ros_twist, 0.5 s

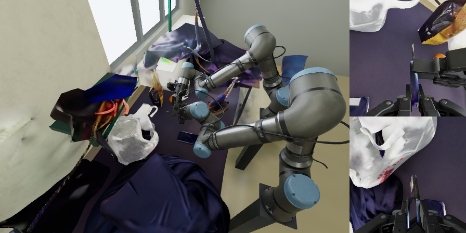R 650 -2 138, 3 80 -60, -16 -58 -80, 23. L 611 7 136, 48 -49 -73, 6 -81 58, 12. Camera 408 674 887, 22 -63 -74, -94 -33 0

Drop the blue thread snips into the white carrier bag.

right_twist: {linear: {x: 0.000, y: 0.001, z: 0.000}, angular: {x: 0.00, y: 0.00, z: 0.00}}
right_gripper: {position: 0.043}
left_twist: {linear: {x: 0.000, y: 0.000, z: 0.000}, angular: {x: 0.00, y: 0.00, z: 0.00}}
left_gripper: {position: 0.000}
